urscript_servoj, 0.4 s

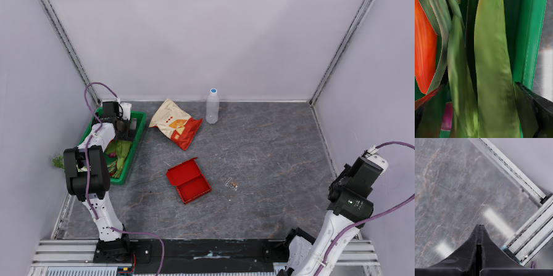R joints -37 43 65 -62 6 5, 146 -427 264, 55 -54 -64, -70 -72 0, 0. L joints 9 111 82 -26 2 14, 463 367 76, 56 3 -83, -8 -99 -9, 71. Camera -160 16 981, 56 -2 -83, 0 -100 2
servoj([-0.6377, 0.7455, 1.1270, -1.0849, 0.0974, 0.0910]) # right
rq_move(255) # right
servoj([0.1510, 1.9424, 1.4267, -0.4524, 0.0313, 0.2379]) # left
rq_move(42) # left

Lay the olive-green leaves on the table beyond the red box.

servoj([0.1519, 1.9458, 1.4310, -0.4738, 0.0300, 0.2393]) # left
rq_move(163) # left
